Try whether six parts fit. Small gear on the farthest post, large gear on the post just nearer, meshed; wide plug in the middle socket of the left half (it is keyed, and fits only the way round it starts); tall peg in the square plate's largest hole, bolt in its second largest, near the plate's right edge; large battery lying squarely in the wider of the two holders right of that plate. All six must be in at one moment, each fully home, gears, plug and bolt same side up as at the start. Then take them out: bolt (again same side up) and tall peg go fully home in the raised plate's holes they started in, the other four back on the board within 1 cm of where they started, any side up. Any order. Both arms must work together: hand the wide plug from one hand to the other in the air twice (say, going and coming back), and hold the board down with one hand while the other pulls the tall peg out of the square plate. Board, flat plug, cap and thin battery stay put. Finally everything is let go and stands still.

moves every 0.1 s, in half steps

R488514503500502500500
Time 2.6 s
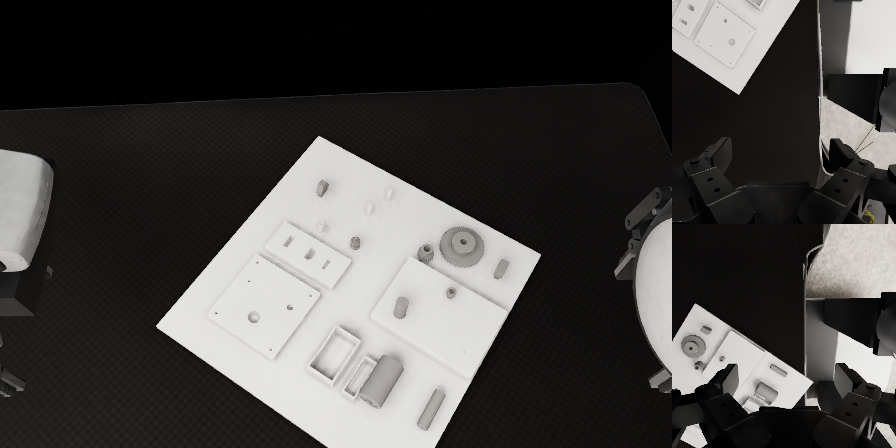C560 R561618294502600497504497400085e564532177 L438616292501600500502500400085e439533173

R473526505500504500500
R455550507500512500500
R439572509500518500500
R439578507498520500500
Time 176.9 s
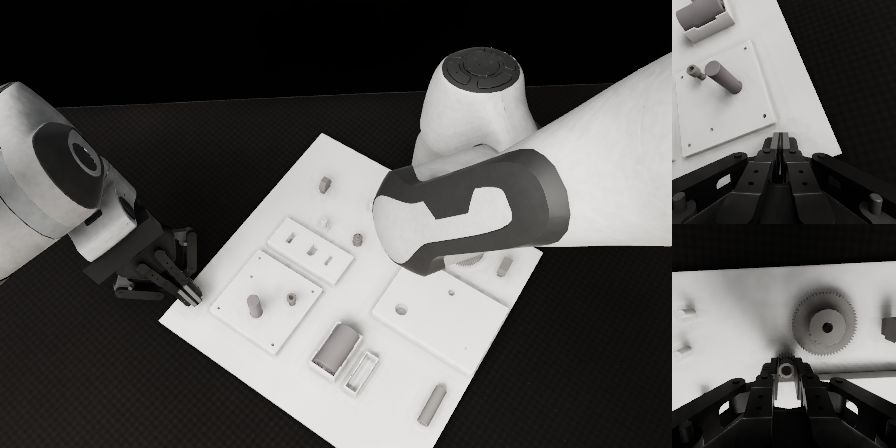C560 R531686349500600501580501441014e559545266 L452688330547584473423525441001e429547267

R502496496 L502522504
R500494496 L502522504
R498494498 L502522504
R500494498 L502522504
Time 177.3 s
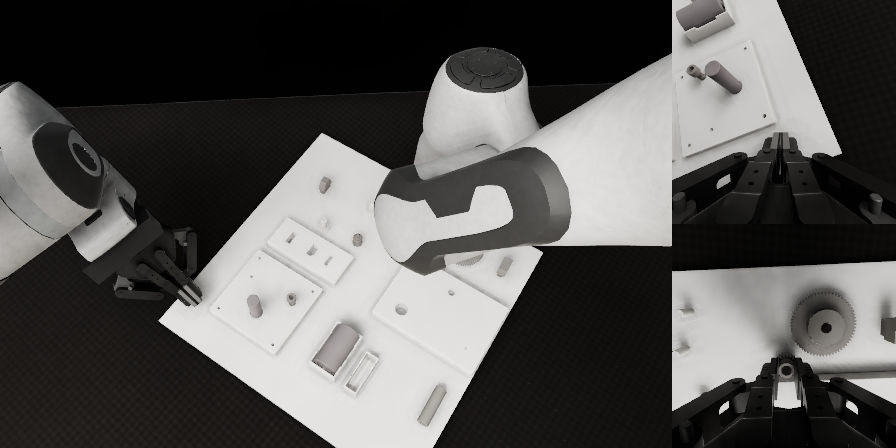C560 R531686349499600501581501441014e559545266 L452688330547584473423525441001e429547267

R500494498 L502522504
R500496498 L502522504
L502522504
L502522504
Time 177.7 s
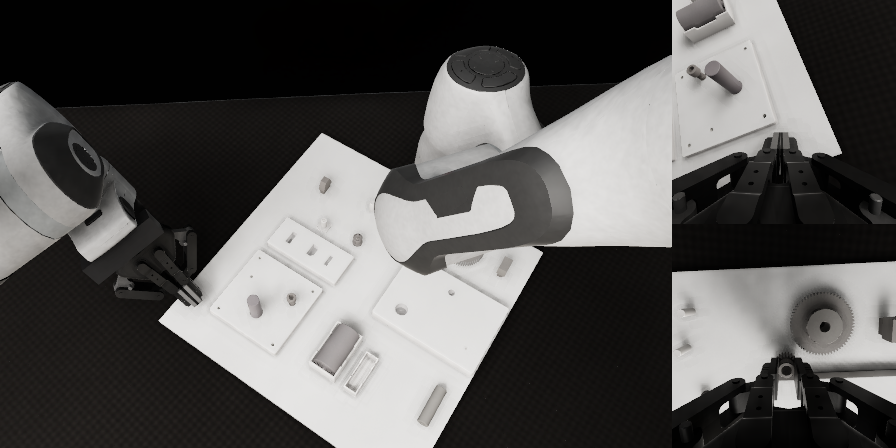C560 R531685349499600501580501441014e559544266 L452688330547584473423525441001e429547267

L502522504
L502522504
R498506502 L502522504
R500510504 L502522504
R500512504 L502522504
R498516504 L502522504
R498518504 L502522504
R498518504 L502522504
R497516506500500498520 L502522504
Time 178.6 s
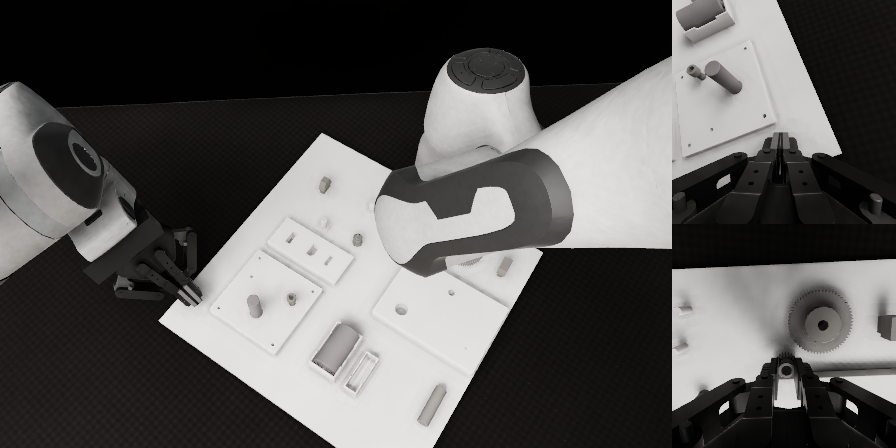C560 R531685348499600500581501441014e559544266 L452688330547584473423525441001e429547267

R497516508500500498520 L502522504
R497516508500500498520 L502522504
R497516508500500498511 L502522504
R497514508 L502522504
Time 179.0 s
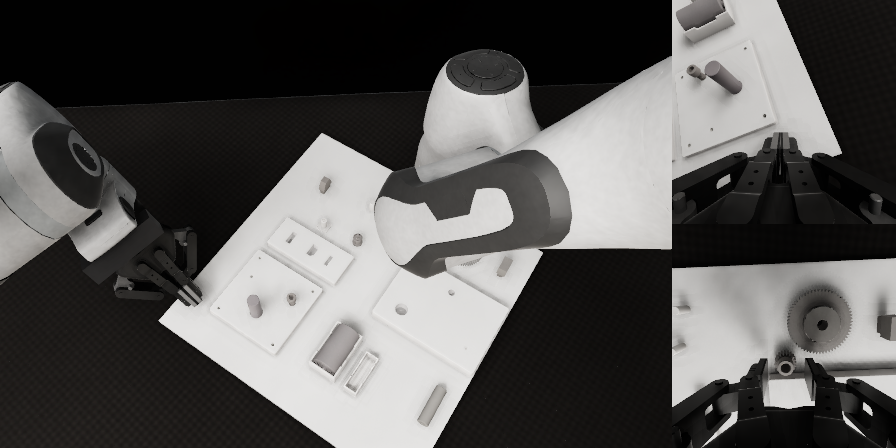C560 R532686348500600500581500441034e558545266 L452688330547584473423525441001e429547267

R497514510 L502522504
R497510510 L502522504
R499504512 L502522504
R501500510 L502522504
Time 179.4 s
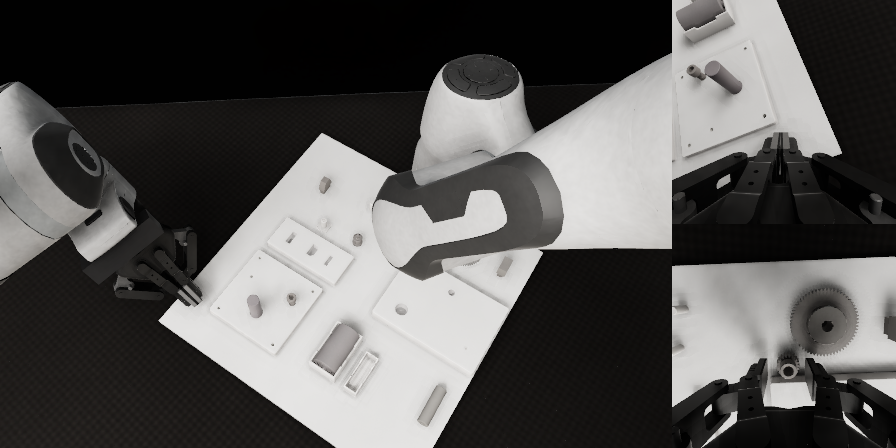C560 R531688348500600500581500441035e558546267 L452688330547584473423525441001e429547267

R501498508 L502522504
L502522504
R502484498 L502522504
R500472496 L502522504
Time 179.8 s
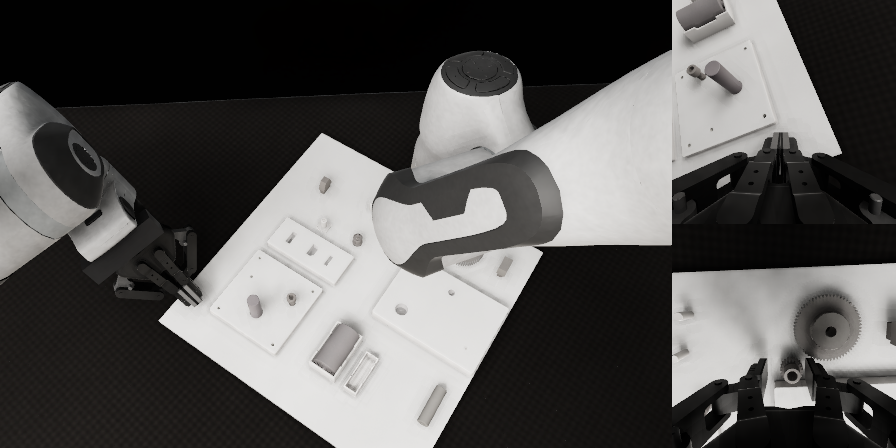C560 R531687350500600501581501441035e558546267 L452688330547584473423525441001e429547267

R501460494 L502522504
R501448492 L502522504
R494438483496502500500 L502522504
R486434478496504500500 L502522504
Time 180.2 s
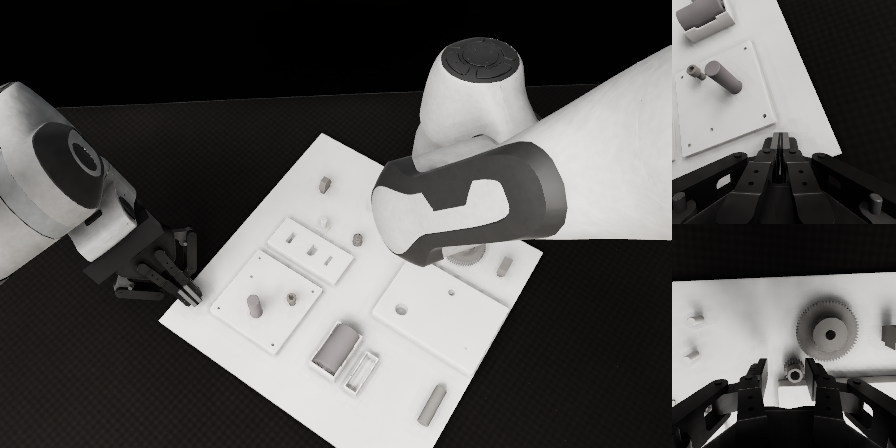C560 R531683351501600502581500441035e558545266 L452688330547584473423525441001e429547267

R458442463496520502500 L502522504
R433456452498534502500 L502522504
R439470451496530504500 L502522504
R430480442496534504506 L502522504
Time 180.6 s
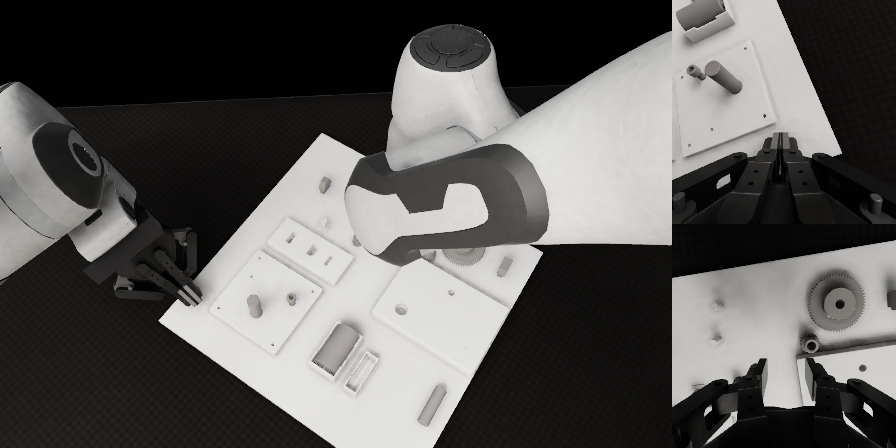C560 R523679350501600502572501431035e555543263 L452688330547584473423525441001e429547267

R430484438496540504506 L502522504
R450484444496534504505 L502522504
R444486443496536502505 L502522504
R440486443498542502505 L502522504
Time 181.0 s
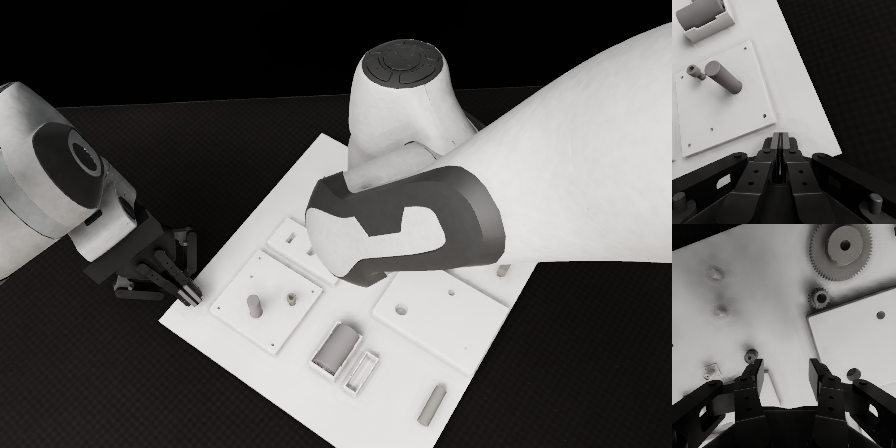C560 R512680345501600501559501419043e551543262 L452688330547584473423525441001e429547267

R453486449498536502505 L502522504
R446488446498538502506 L502522504
R440492445498542504506 L502522504
R455490453498534504506 L502522504
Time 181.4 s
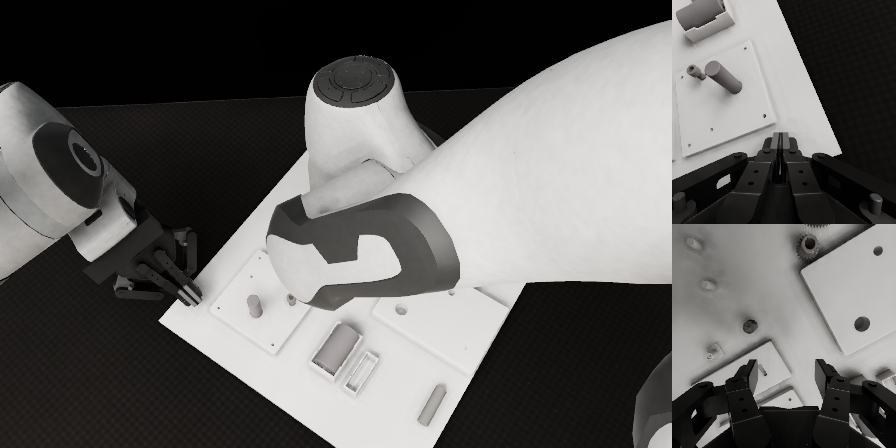C560 R502680340501600501542500409052e546543261 L452688330547584473423525441001e429547267

R447494452498536504500 L502522504
R445498452498540504500 L502522504
R454500457498536504500 L502522504
R454506459498530504500 L502522504
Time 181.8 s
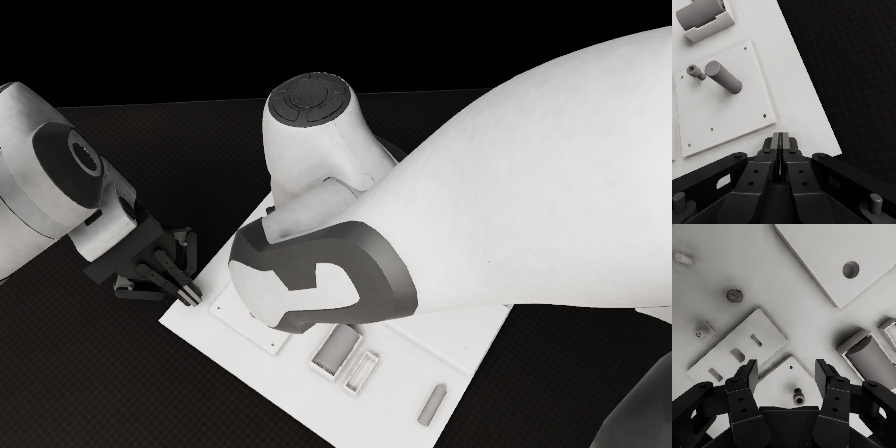C560 R493680335501600501525500403052e542543259 L452688330547584473423525441001e429547267

R460510465498526504500 L502522504
R465512470498524504500 L502522504
R469514474500522504500 L502522504
R472512479500518504500 L502522504
